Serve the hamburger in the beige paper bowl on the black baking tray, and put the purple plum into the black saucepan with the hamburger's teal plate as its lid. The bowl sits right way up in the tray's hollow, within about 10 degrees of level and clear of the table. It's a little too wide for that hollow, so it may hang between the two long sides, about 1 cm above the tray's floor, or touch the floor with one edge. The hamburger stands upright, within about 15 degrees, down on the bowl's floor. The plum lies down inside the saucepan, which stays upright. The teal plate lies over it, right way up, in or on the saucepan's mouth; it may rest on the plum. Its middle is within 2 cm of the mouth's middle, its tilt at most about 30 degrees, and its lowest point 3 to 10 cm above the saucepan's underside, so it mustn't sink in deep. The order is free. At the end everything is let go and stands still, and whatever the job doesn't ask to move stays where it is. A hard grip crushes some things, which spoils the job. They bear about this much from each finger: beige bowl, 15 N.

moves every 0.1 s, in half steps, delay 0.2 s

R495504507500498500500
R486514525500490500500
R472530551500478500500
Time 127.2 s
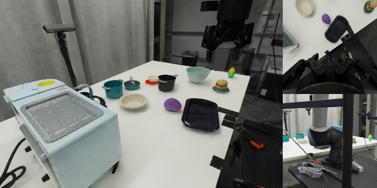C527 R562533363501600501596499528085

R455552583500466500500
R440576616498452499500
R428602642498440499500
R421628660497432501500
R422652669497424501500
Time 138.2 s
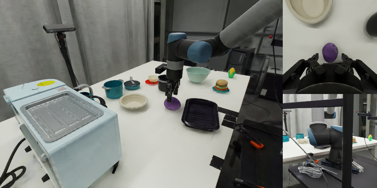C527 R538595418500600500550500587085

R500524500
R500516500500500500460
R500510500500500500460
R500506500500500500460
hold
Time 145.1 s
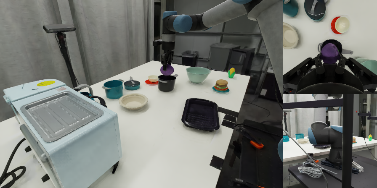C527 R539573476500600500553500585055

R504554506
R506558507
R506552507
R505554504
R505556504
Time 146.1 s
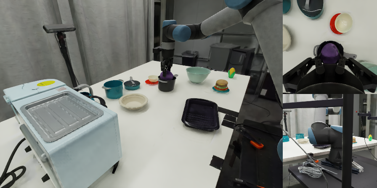C527 R539584478500600501553500585055

R504540500
R504530500498502499515
R504524500498502499515
R503520499498502499515
R503516499498500499515
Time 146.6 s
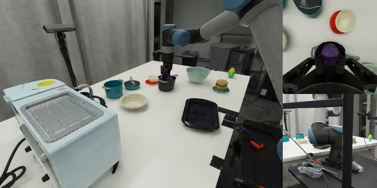C527 R539589478500600501553500585055

R505516498498500499515
R505514498
R503510499
R503506499
hold
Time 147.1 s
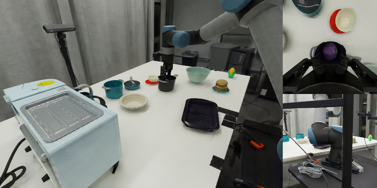C527 R539591478500600500554500584070

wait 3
R499496502
R500456500
R500416500
R500380478500500500460
R499354459502500501460
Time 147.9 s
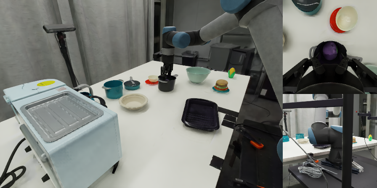C527 R539591478500600499554500584070

R498340439502500501460
R496334428
R496370438502500501465
R495370434500500500479
R494368431500500500493
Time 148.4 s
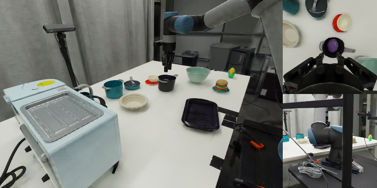C527 R539572472500600499554500584040

R495358423
R495346419
R495376436
R495372434
R494366431
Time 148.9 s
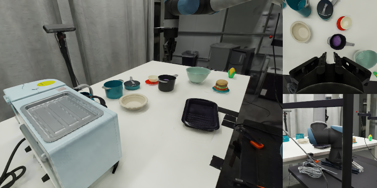C527 R539553461500600499554501584026

R496392445
R496418460
R497448475
R497468486
R497480492
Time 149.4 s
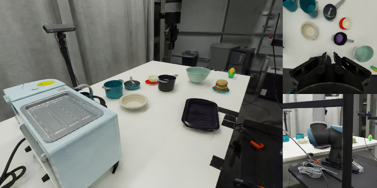C527 R539537453500600499554501584026

R498484495
R497488497
R498492499
R498496499
hold
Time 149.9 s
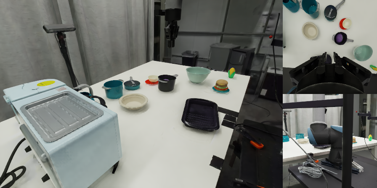C527 R538534452500600499554501584026

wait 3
R499506502
R492514503504496500500
R481528505507492498500
R466546506511486498500
R450566507514480497500
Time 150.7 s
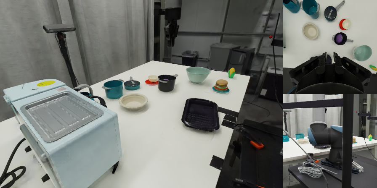C527 R538534452500600500553500585026

R436584505519474495500
R424602503524470494500
R413614497528466494500
R404626487531462493500
R398632476535458492500
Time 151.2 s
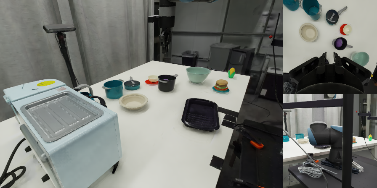C527 R530543453501600510544491589026

R394636464537456493500
R393638448540456492500
R395636434540454492500
R400632419541456492500
R407626407541456492500
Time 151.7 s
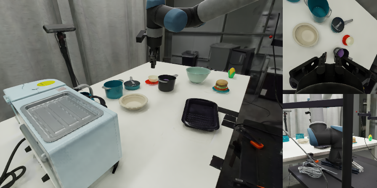C527 R514561449500596528524472593026

R417618393543456495500
R429608385543458495500
R440596376542460497500
R455586371540462496500
R468574370537466497500
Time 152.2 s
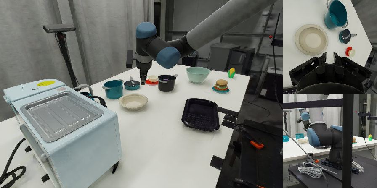C527 R500578436493587549502451587026

R480564373536470497500
R491552379533472498500
R499544386529476498500
R505536399526478499500
R508528413522482500500
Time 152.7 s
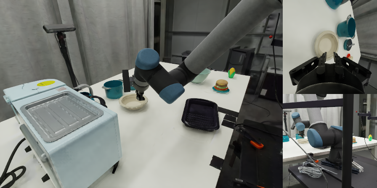C527 R494588417484576563487435575026

R510522429518486498500
R509518448511490498500
R508514467507494498500
R508512479
R506510490
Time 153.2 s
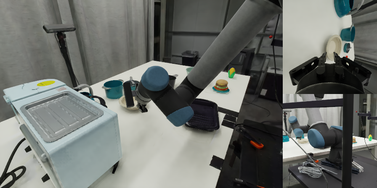C527 R495590405478568570481427566026

R505510493
R504510495
R503510497
R503510497
R503506499
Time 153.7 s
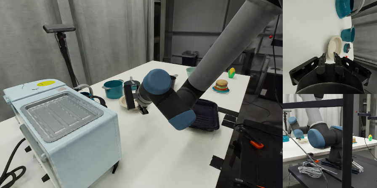C527 R495591403477567570480426564026

R502504501
hold
hold
hold
hold
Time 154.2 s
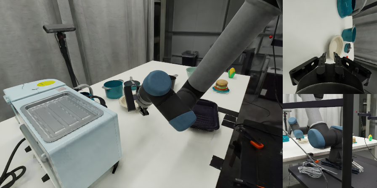C527 R496592403477568570480426565026

R496506509
R495514518
R493522525
R489528530
R487530534
R486530535
R486530535
R486530535
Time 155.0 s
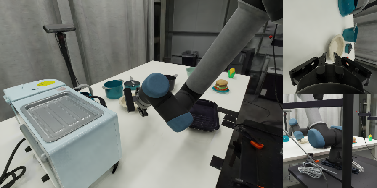C527 R495596406478568570479427565026

R486532535
R486532535
R489526530
R490520526
R491512518500500500487
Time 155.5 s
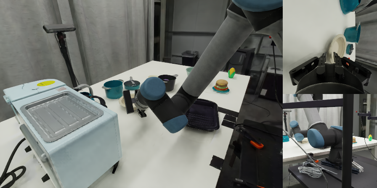C527 R493601411478568570479427565026

R494506510500500500487
R495502507500500500487
R496500505
R497500503500500500494
hold
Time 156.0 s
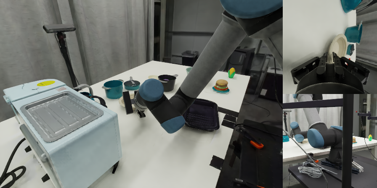C527 R492603413478568570479427565016

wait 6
R500470500
R500440500
R514410491
R529390481
R529408481
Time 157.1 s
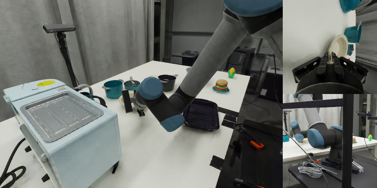C527 R492600414478568570479427565013

R523434485
R516460491
R508476495
R505486498
R503490497
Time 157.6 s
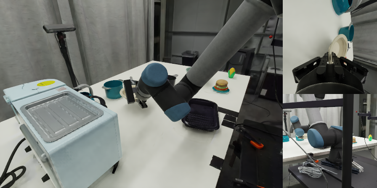C527 R495589412478568570479427565013

R503492499
R501496498
hold
hold
hold
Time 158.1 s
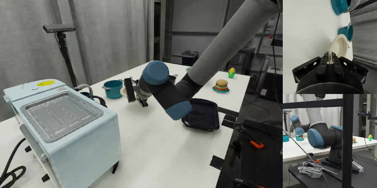C527 R496588412478568570479427565013

hold
R516502498499504502500
R557504492496516500500
R617504479493534502500
R688506463491554501500
R750506442489572500500
R711504448492560499500
R738506433494566498500
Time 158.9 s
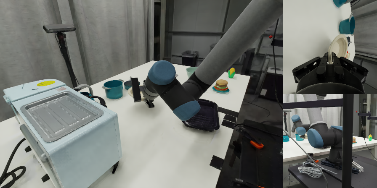C527 R507588409486570570488428569013

R751506421499568497500
R701504434501554498500
R707504425503556499500
R689504427505550498500
R659504437505542498500
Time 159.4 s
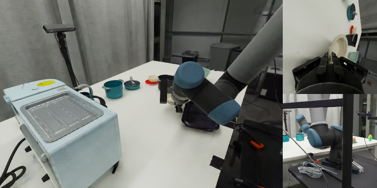C527 R543589399510572569511430571013

R614502454503530497500
R571500472503520499500
R538500485501510498500
R518500492
R510500497
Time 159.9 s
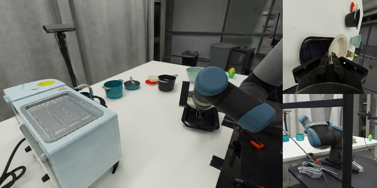C527 R563589391524571567524429566013

R504500500
hold
hold
hold
hold
